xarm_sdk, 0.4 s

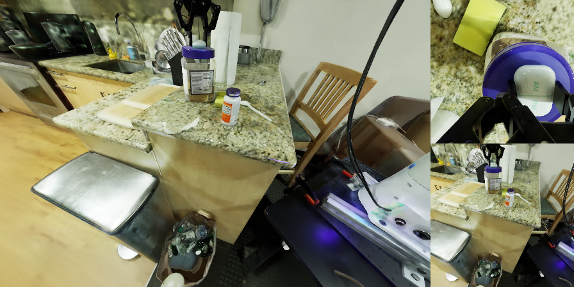R 611 367 189, 0 1 -100, 9 100 0, 45. Camera 94 574 240, 65 -38 -66, -46 -89 6
arm.set_servo_cartesian([611.4, 366.8, 188.8, 179.7, -0.2, 174.6])
arm.set_gripper_position(434)

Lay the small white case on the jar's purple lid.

arm.set_servo_cartesian([610.7, 364.8, 192.5, 179.9, 0.0, 173.9])
arm.set_gripper_position(50)
